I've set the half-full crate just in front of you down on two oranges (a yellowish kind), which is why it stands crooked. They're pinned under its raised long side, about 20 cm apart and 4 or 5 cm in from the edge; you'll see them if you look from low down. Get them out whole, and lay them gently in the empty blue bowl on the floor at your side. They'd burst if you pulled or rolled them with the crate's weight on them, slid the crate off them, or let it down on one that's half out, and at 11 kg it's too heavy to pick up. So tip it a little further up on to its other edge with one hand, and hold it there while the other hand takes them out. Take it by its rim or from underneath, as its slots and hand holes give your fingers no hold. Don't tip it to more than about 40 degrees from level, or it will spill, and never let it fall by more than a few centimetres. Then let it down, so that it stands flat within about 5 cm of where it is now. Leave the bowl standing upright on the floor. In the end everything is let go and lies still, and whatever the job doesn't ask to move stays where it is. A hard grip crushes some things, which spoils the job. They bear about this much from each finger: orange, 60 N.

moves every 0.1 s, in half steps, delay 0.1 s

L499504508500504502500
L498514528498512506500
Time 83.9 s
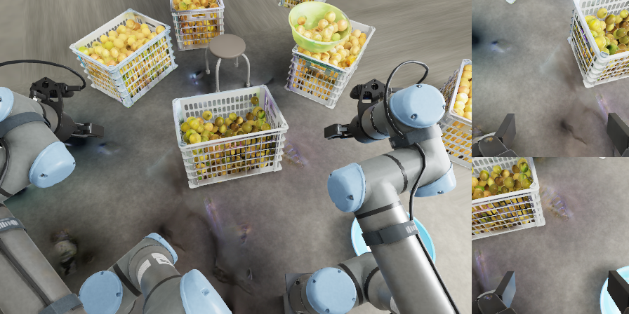C558 R578661368498589545600501502087 L399661368502588547600498499088

L502532560495526512500
L512552595493538518500
L530572626493550522500
L558596652492560528500
L593622666492568532500
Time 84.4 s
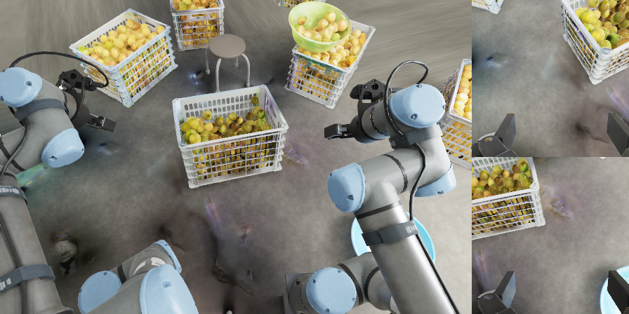C558 R578661368498589545600501502087 L403674389503591542594511469088

L635644667494572534500
L672662655496572534500
L706676634498572534500
L726684601500570534500
L730680565502566530500
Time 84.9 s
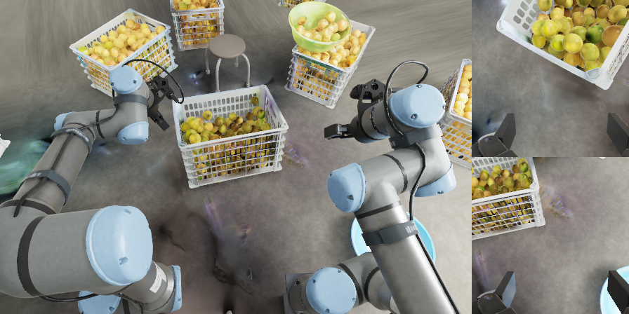C558 R578661368498589545600501502087 L442710422500593538558531424088

L718666532504558526500
L688644506505548522500
L645612491505536516500
L591570490503522510500
L540530495502510504500
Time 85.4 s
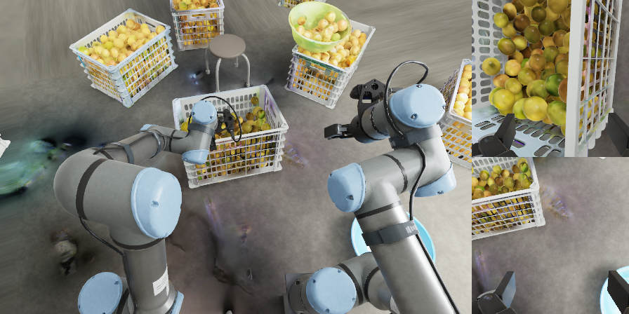C558 R578661368498589545600501502087 L480740425500591541522540411088

L510508499
hold
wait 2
R498502504
R491506519500506504500
R479514541499514508500
